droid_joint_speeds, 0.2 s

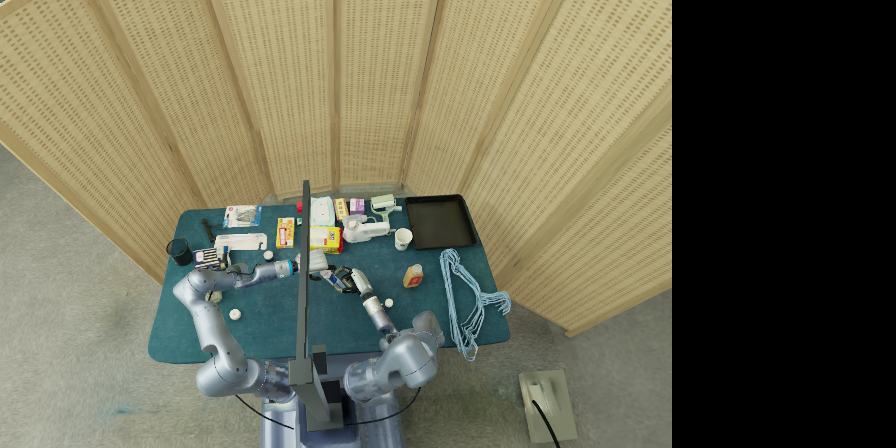R joints 32 -118 7 -52 -84 72 41, 391 -38 104, 8 99 9, 99 -9 7, 31, tips -11 96 125, -22 126 148, -25 79 87, -35 84 69, -49 88 54. L joints -67 -82 -7 -71 116 53 -16, 391 -7 172, -1 -42 -91, 33 -86 40, 51, tips -13 79 139, -3 122 160, 12 71 99, 28 78 86, 43 81 74. Camera -168 -49 1384, 54 0 -84, -3 -100 -2

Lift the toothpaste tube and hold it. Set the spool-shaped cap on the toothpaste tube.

[0.00, 0.00, 0.00, 0.00, 0.00, 0.00, 0.00, 0.75, 0.000, 0.000, 0.000, 0.000, 0.000, 0.000, 0.000, 0.000, 0.000, 0.000, 0.000, 0.000, 0.000, 0.000, 0.000, 0.46, 0.16, -0.72, -1.20, -1.40, -1.17, 1.39, 0.39, 0.000, 0.000, 0.000, 0.000, 0.000, 0.000, 0.000, 0.000, 0.000, 0.000, 0.000, 0.000, 0.000, 0.000, 0.000]
